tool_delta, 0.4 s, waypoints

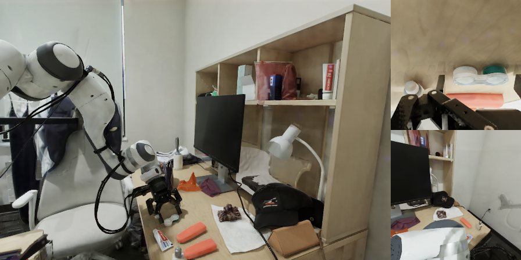R -84 446 698, 46 77 -45, 70 0 72, 86. Camera 461, 0 13 99, 100 -2 0

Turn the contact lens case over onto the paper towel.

R499499500500500498460
